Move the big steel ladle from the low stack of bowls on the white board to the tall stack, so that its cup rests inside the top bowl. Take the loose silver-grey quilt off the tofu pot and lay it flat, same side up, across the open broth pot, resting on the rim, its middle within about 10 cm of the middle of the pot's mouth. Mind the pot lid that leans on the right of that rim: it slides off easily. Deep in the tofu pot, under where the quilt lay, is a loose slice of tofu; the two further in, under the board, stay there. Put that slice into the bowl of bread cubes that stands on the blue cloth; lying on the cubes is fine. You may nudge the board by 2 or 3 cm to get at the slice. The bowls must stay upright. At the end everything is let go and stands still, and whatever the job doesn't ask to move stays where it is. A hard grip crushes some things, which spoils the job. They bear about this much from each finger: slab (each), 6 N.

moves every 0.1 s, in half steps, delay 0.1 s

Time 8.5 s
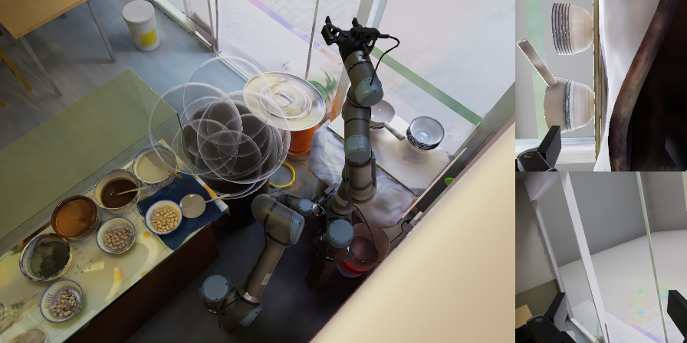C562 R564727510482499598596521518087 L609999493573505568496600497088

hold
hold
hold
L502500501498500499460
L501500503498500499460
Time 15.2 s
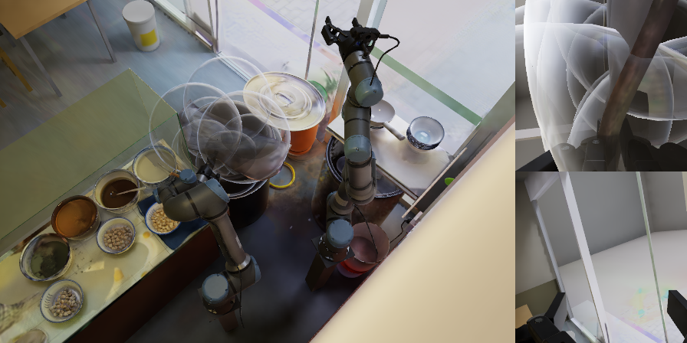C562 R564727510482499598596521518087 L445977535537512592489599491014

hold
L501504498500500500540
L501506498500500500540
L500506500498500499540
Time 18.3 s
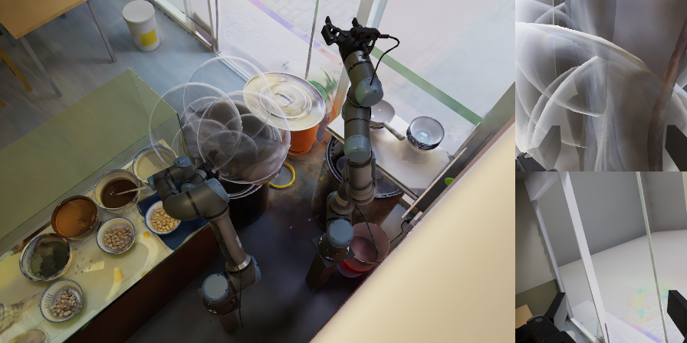C562 R564727510482499598596521518087 L441981528534544583478590462088

L417398287493490497500
L440384264496490494500
L473380263500486491500
L504380281507484490500
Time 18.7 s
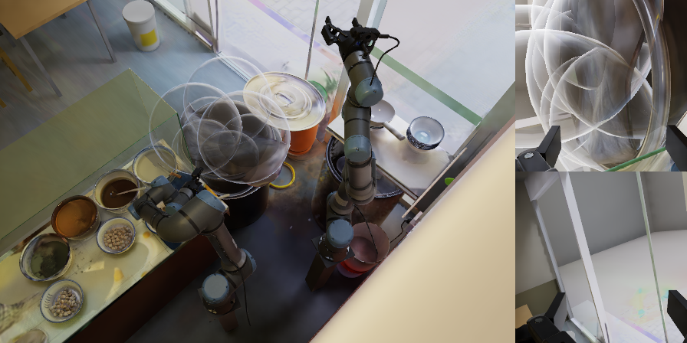C562 R564727510482499598596521518087 L428963490530547583483588457088

L529388314511480490500
L543402353516478489500
L546422396515480491500
L538444434514482493500
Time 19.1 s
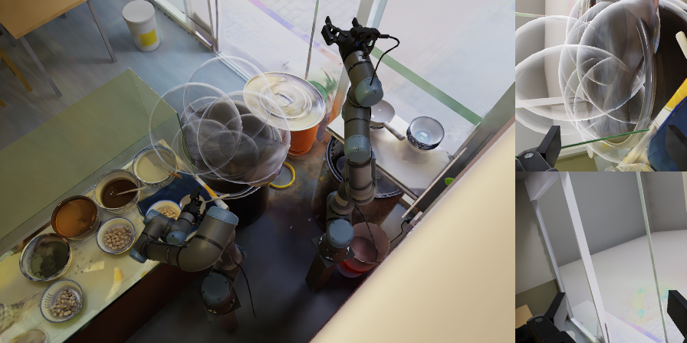C562 R564727510482499598596521518087 L433944458523539589494592461088

L524466465510488498500
L511486485504494500500
L502496496
hold
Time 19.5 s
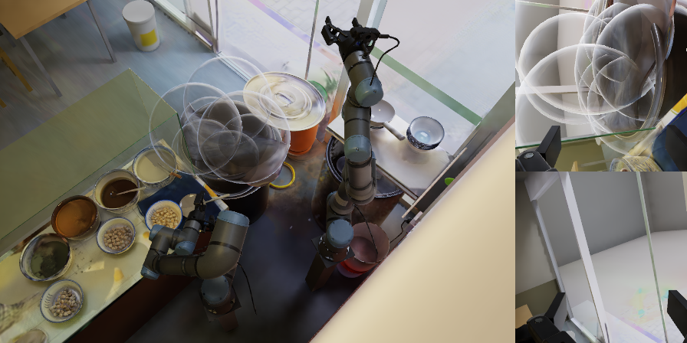C562 R564727510482499598596521518087 L437938451518534592498594466088

hold
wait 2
L490500498500498500500
L465500496500492500500
L426498489501482498500
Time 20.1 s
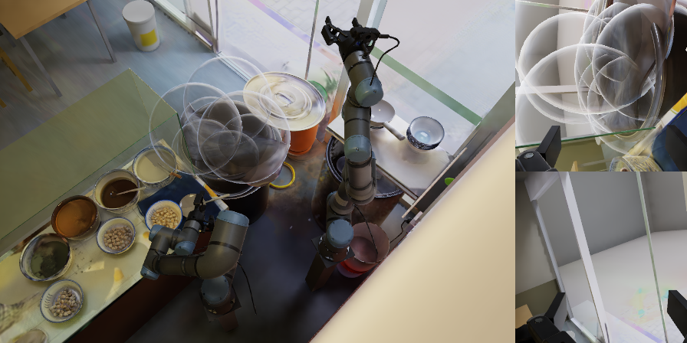C562 R564727510482499598596521518087 L436938451517534593499594466088

L385496478501472498500
L352494464500464496500
L323492445500458496500
L303492420500452496500
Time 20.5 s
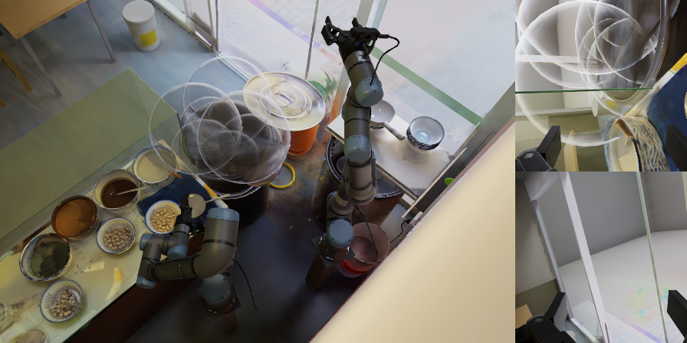C562 R564727510482499598596521518087 L415937446501534594506594466088

L292494391500446496500
L290494362500442496500
L294496333501440494500
L306494306501440494500
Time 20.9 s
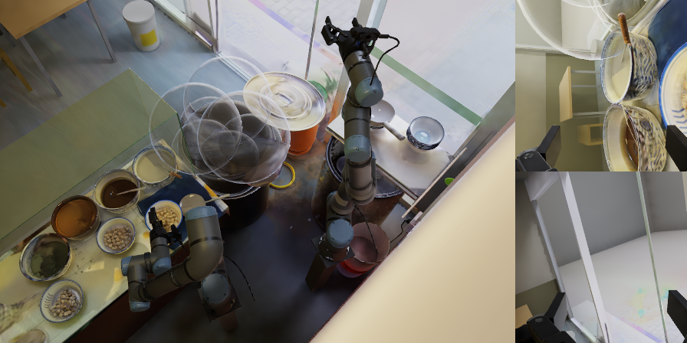C562 R564727510482499598596521518087 L378936426471534589520594471088

L326496284502440495500
L352496265502438495500
L381498258504440495500
L410496257504444495500
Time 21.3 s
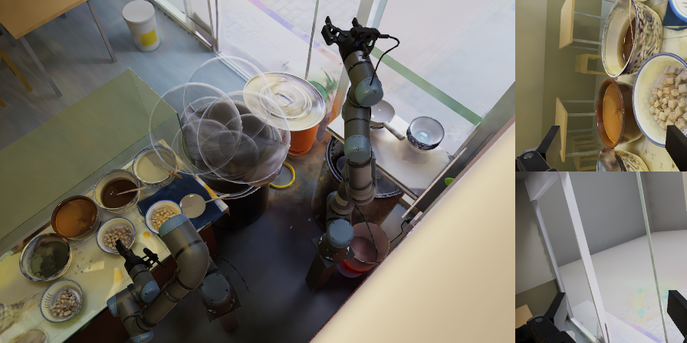C562 R564727510482499598596521518087 L348936387440535572532593482088

L436500267504448495500
L462498287503452497500
L482500311503458497500
L494500344503466499500
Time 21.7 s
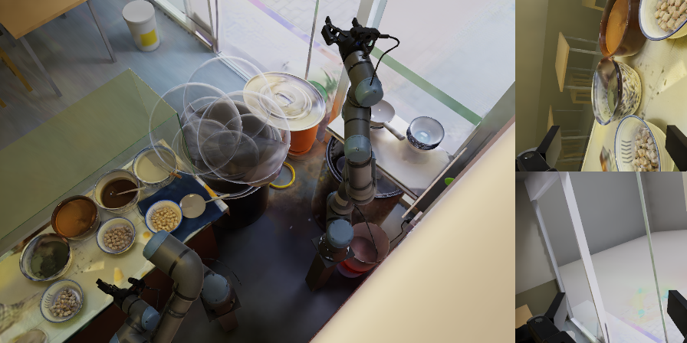C562 R564727510482499598596521518087 L336935346421535551538592496088

L501500383503476499500
L503500429501486498500
L503500469500494500500
L501500492
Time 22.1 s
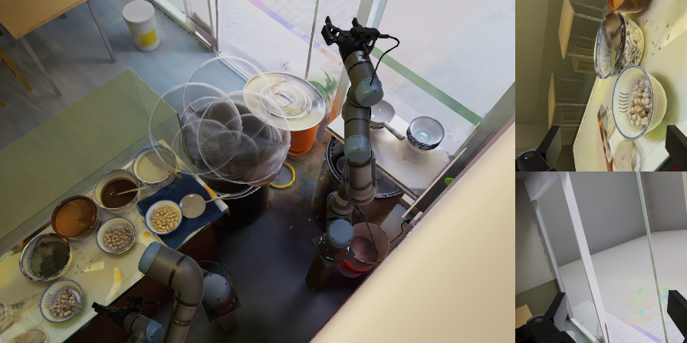C562 R564727510482499598596521518087 L336935327415535539539592502088

hold
hold
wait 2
R505498498501500498500
R519494491502500490500
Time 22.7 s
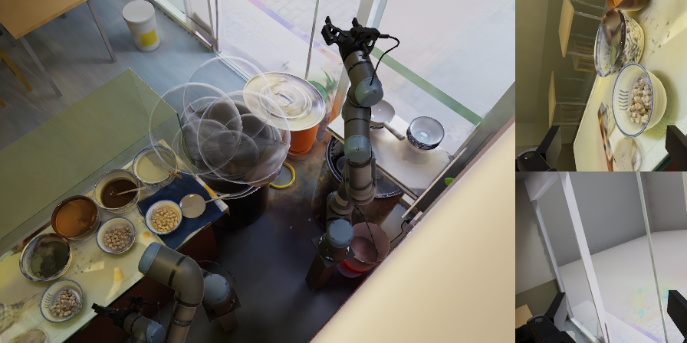C562 R564727510482499598596521518087 L336935326415535539539592502088

R540488485504500480500
R564486484505500469500
R578492492503502462500
R586502509502502455500
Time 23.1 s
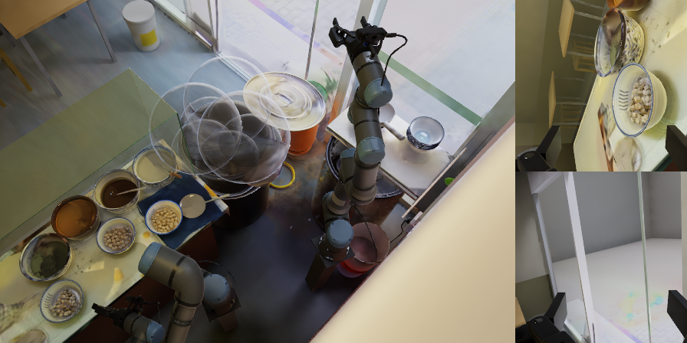C562 R571725508482499598598507518087 L336935326415535539539592502088

R584516528501500452500
R579530548499498452500
R566542559498498455500
R547546562499498458500
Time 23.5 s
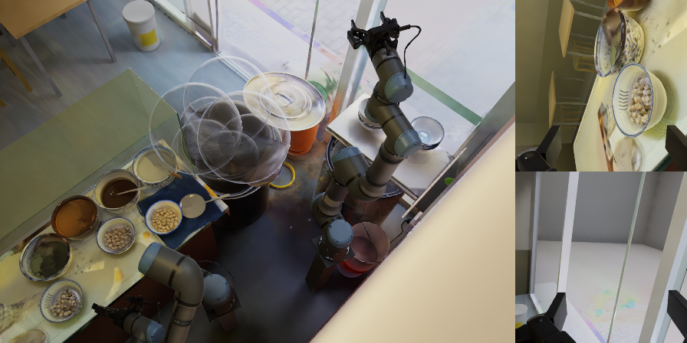C562 R586728513483504598596478518087 L336935326415535539539592502088

R532542556499498467500
R518530538500498480500
R509514519500498491500
R503504503
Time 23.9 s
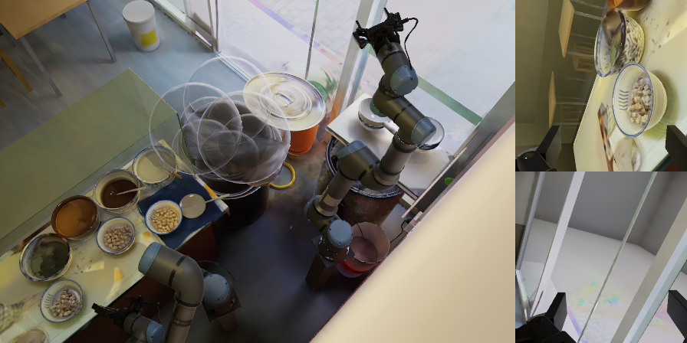C562 R591735522482507598590461519087 L336935326415535539539592502088

hold
hold
hold
hold
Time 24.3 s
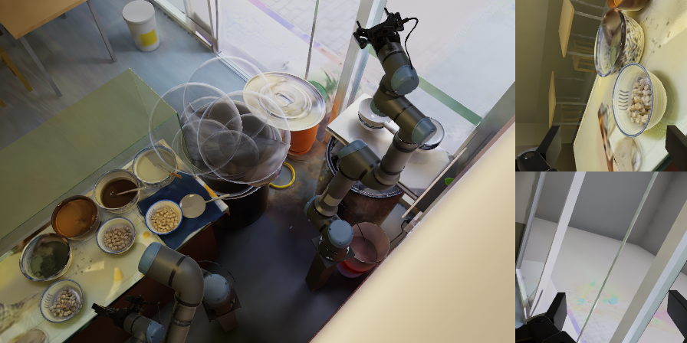C562 R592735522482507598590460519087 L336935326415535539539592502088

R521510516495500507500
R584542558483500523500
R667594617469500545500
R737660667453502567500
R670624620466502548500
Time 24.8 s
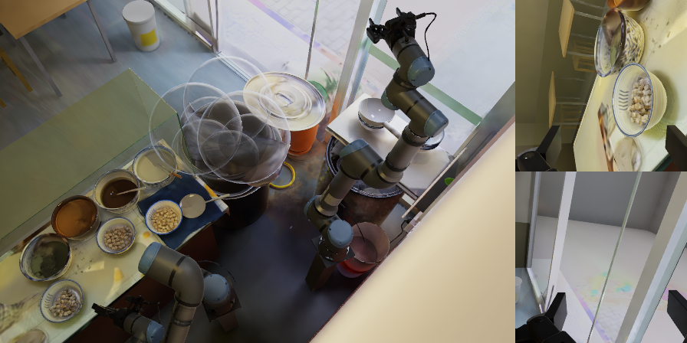C562 R610745535480516597595479523087 L336935326415535539539592502088

R681670630459500559500
R698730641449500572500
R678710626455500563500
R653736609454500565500
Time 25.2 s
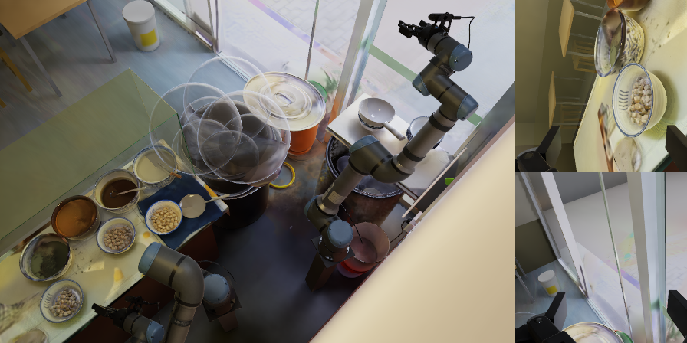C562 R646780561470533589594526522087 L336935326415535539539592502088

R638772600450498570500
R617742586455500563500
R582726562461500555500
R561724546461500555500
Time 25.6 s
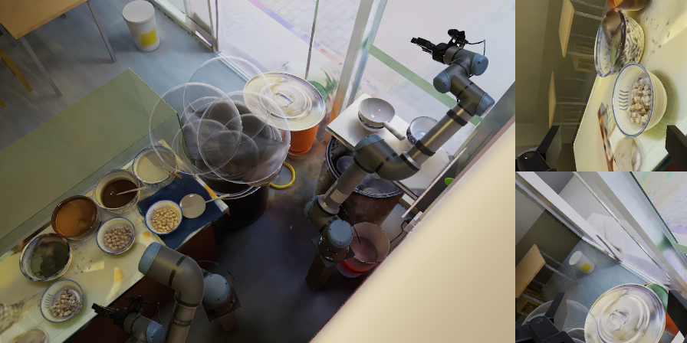C562 R669822577455542579577563510087 L336935326415535539539592502088

R550696540466500548500
R527642523476500535500
R514590513484500521500
R511574509488500519500
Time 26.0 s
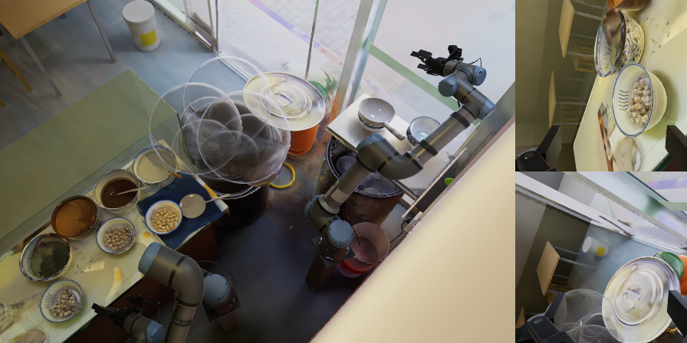C562 R676853583444543570557582496087 L336935326415535539539592502088

R503520503496500505500
R499504502
hold
hold
